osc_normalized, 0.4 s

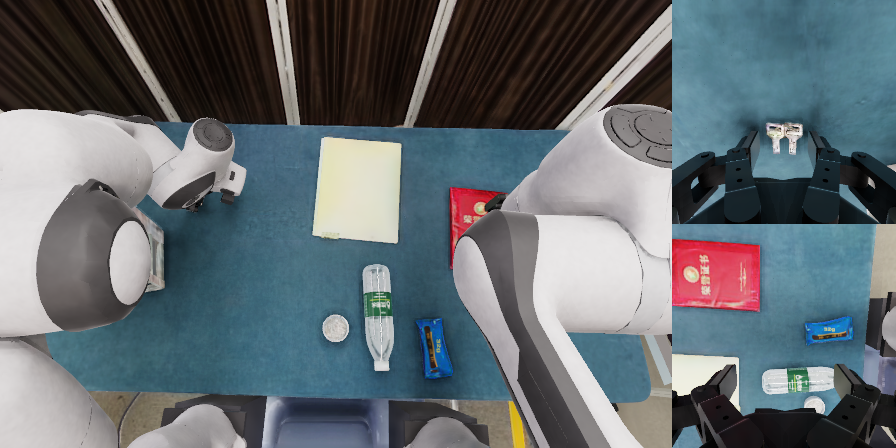R 329 -250 306, -2 -2 -100, -100 -1 2, 85. L 545 353 21, 4 42 -91, -99 11 0, 44. Camera 166 -14 856, 36 1 -93, 5 -100 1

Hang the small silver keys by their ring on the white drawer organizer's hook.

[0.000, 0.000, 0.000, 0.000, 0.000, 0.000, -1.00, -0.009, -0.004, 0.007, 0.000, -0.007, -0.002, 1.00]
